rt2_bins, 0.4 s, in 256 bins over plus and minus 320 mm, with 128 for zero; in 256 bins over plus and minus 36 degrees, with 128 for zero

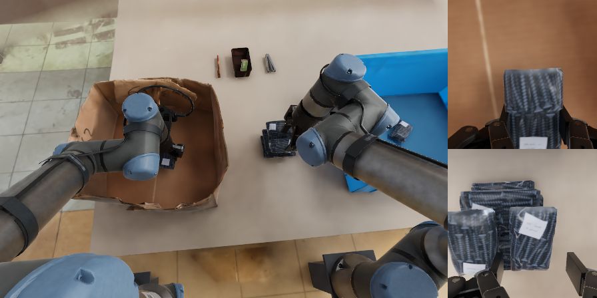R 434 -190 124, -10 21 -97, -99 1 11, 65. L 436 207 52, -1 -3 -100, -20 -98 3, 47. Camera 119 55 835, 39 -5 -92, -9 -100 2

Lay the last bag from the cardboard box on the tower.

0 130 124 131 128 127 132 66 128 128 128 128 128 128 236
